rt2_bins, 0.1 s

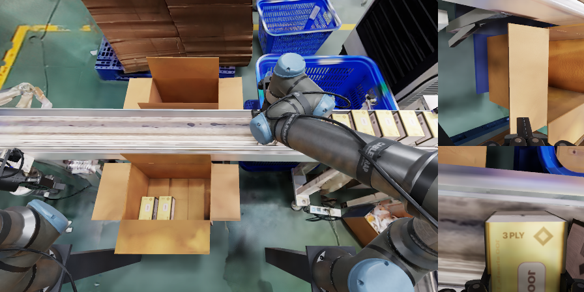R 518 -285 64, 0 0 -100, 10 -99 0, 62. L 271 478 29, 0 -67 -74, 0 -74 67, 0. Camera 99 -99 802, 40 0 -92, 1 -100 0

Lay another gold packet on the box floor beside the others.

0 128 128 135 128 128 128 127 128 128 128 128 128 128 255
